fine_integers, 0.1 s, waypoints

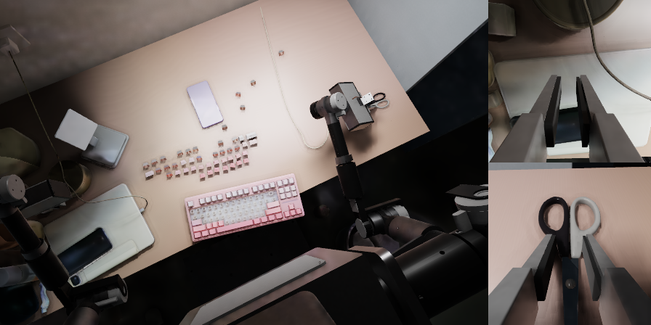R 398 -601 14, -4 -83 -56, -100 5 0, 19. L 477 419 134, 4 -1 -100, 1 -100 1, 10. Camera 178 -16 1042, 20 -10 -97, -42 -91 0
39792,-60139,1446,15891,-16635,8406,1908,47716,41855,13412,31317,87,703,1033

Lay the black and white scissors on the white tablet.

39792,-60138,1446,15973,-16604,8437,1329,47611,41865,13401,31323,154,642,1015
